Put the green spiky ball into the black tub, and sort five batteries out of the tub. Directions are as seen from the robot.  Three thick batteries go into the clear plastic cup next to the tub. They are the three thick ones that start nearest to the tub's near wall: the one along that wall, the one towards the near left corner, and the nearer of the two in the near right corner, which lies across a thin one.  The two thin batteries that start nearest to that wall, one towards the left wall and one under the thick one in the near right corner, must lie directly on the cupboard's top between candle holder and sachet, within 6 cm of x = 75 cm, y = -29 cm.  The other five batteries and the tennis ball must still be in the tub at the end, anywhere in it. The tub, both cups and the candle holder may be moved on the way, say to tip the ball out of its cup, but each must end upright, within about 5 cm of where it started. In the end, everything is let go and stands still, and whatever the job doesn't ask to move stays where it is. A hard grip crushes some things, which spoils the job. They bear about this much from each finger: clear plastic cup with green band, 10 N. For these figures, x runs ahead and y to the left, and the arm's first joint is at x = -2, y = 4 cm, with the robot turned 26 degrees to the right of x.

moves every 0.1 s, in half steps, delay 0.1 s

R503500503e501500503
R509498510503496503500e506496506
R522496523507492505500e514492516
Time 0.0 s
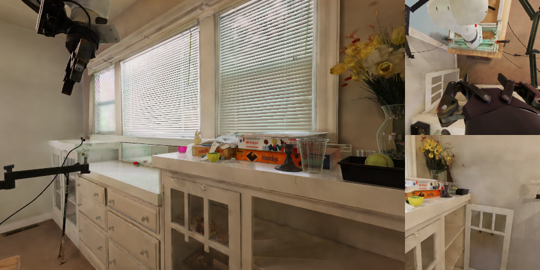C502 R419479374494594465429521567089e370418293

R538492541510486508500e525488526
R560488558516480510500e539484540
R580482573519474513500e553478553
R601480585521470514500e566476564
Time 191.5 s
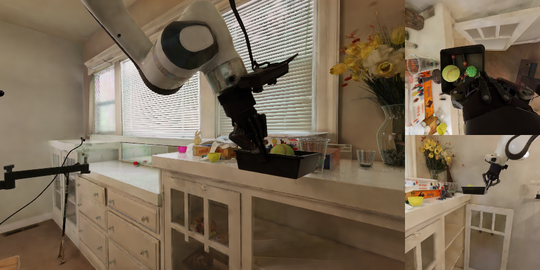C502 R538521364542590508436536432009e414416315

R594492470502496494491
R594492468502498494491
R598494465502496494491
R605492457502498494491
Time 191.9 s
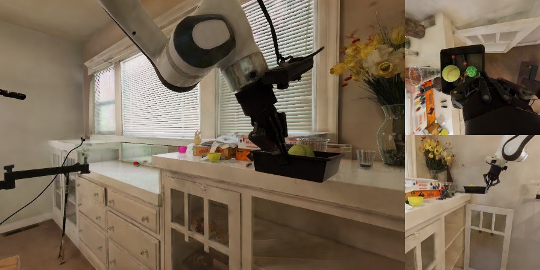C502 R548521356543590508435537434009e419418316

R593492466502496494491
R596494464499498496491
R598494463
R607494458
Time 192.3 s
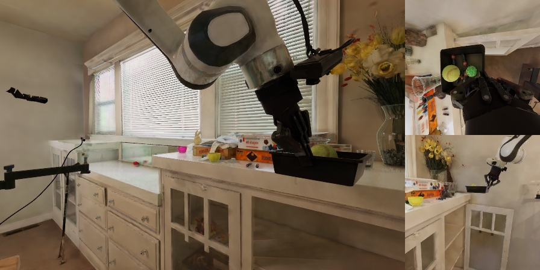C502 R556521349544590508434538435009e423420316

R593496467
R602498475501498496491
R611502487
R622502493
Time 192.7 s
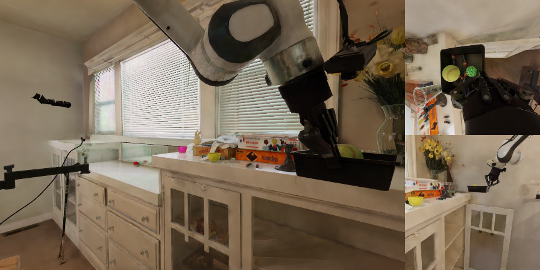C502 R565520342544590507434537435009e430423317

R629506513
R631508530
R632512547501496496491
R625514566
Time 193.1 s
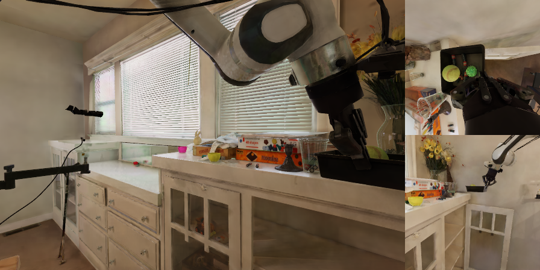C502 R578521342544590506433537436009e439428319

R618516581
R612516591
R591512577
R589510577
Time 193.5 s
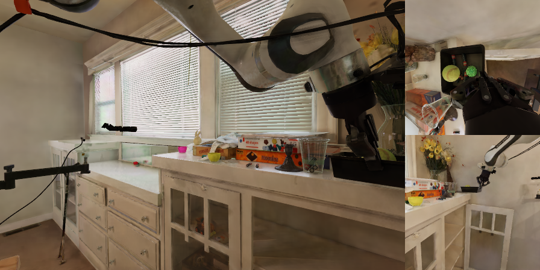C502 R590524352544590507434537435009e449438323

R589510577
R594510583
R583510570
R580514567
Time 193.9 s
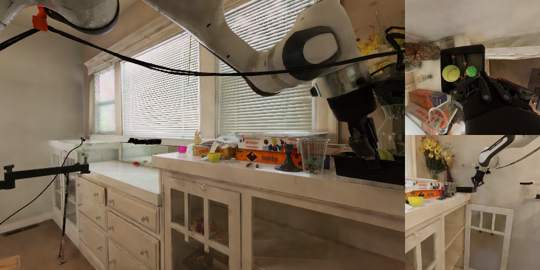C502 R597524359543590508434537435009e455445326

R574516561
R571514555
R566512552
R555508541
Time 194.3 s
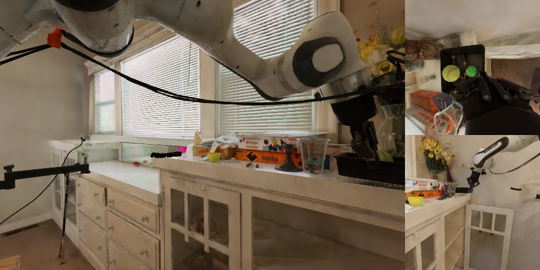C502 R604527367543590508433537435009e461455330

R547512534498500493491
R539516527
R534518523
R530520522
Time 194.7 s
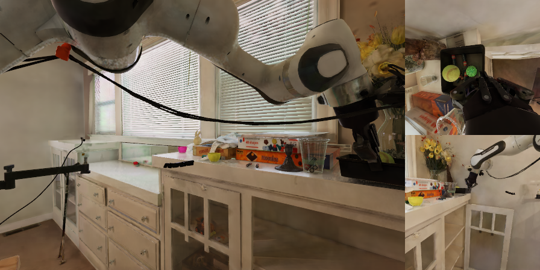C502 R607529369543590508433538436009e464462331

R529520521
R529520521
R525518520
R521516518
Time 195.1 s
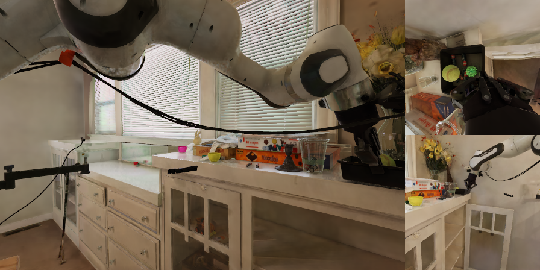C502 R608530370544590508434538436009e465464332

R517514517
R516512514
R514510514
R511504510
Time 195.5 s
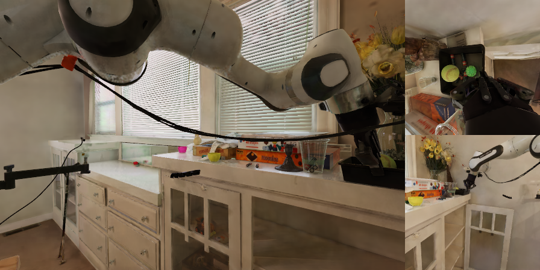C502 R610531372545589508434538435009e466468332

R506504506
R503504503
R500504500
R499504497
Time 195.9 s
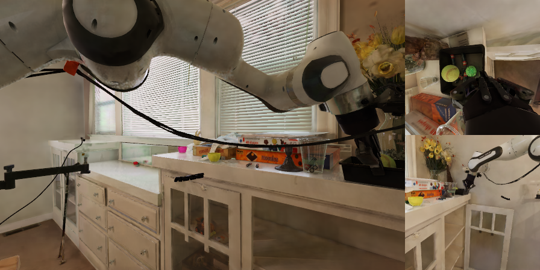C502 R611531373545589508435539435009e467470333

R499504497
R499504497
R499504497499500502536
R499504497499500502536
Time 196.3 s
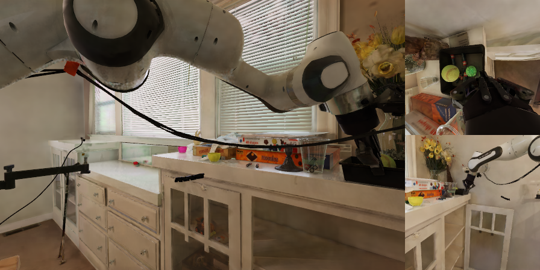C502 R611531373546589508435539435009e467470333

R499504497499500502535
R501494498500500500525
R503484499501500498516
R502482501503500499507
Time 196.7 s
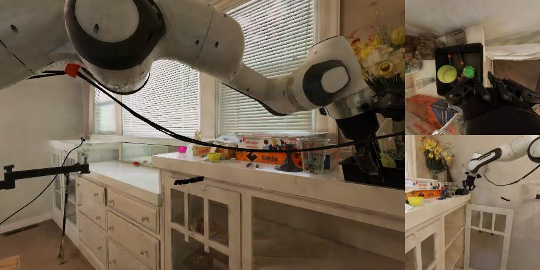C502 R611534372545589507434538435045e467471333

R500486500
R497492501
R496496501
R494498498
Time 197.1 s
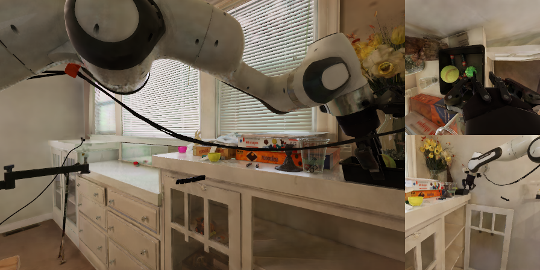C502 R611532373546589507435539435045e467471333

R494500498
R496500499
R496500499
R496500501
hold
R487484500
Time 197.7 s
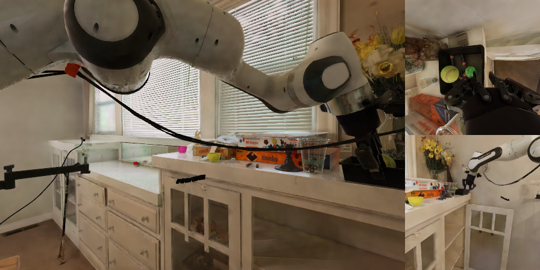C502 R611532372545589507434539435045e467470332

R480470497
R464450493
R450436492
R444438495
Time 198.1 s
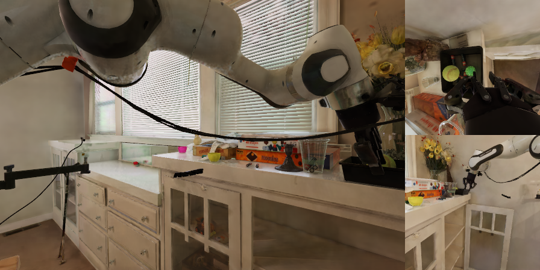C502 R609528371545589507434538436045e466466332

R444448497
R456470499
R470490500
R485502501
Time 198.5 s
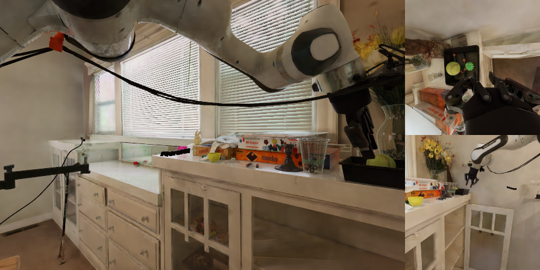C502 R602519370543590508433538436045e460454331

R495508502
R501506504498498495500
R503504503498498495500
hold
